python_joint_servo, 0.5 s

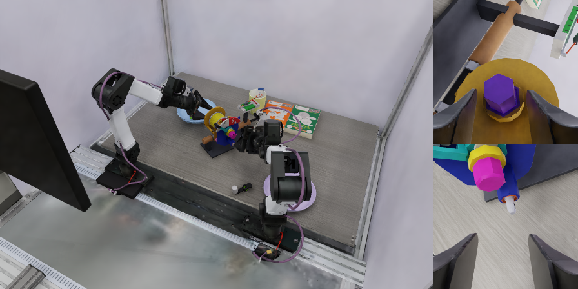R joints 26 65 27 12 -30 11, 242 -82 133, 47 79 -39, 69 -60 -39, 45. L joints -11 86 41 12 28 -72, 356 122 142, 64 -61 -47, 33 -33 88, 41. Camera -623 -412 1006, 65 33 -69, 45 -89 0
right.servo_j([0.448, 1.140, 0.465, 0.204, -0.532, 0.199])
right.gripper.move(0.045)
left.servo_j([-0.193, 1.496, 0.713, 0.218, 0.492, -1.262])
left.gripper.move(0.041)

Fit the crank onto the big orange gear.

right.servo_j([0.516, 1.077, 0.542, -0.154, -0.302, 0.433])
left.servo_j([0.010, 1.594, 0.767, 0.253, 0.609, -0.895])
left.gripper.move(0.024)
